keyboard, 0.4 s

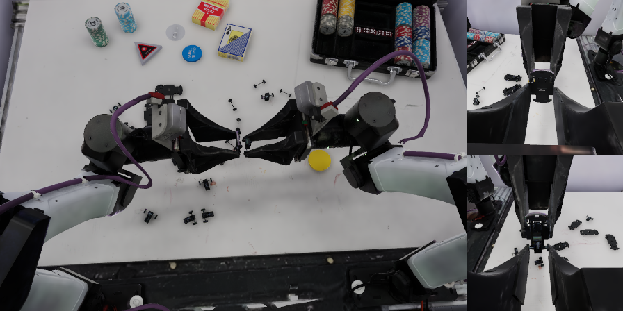R 31 616 269, -99 -7 -10, -10 0 100, 28. L -4 602 266, 99 -10 9, 8 -3 -100, 28. Camera 803, 0 93 37, 100 0 0

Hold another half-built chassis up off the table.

R> w1 x27 L> f1 s1 x28
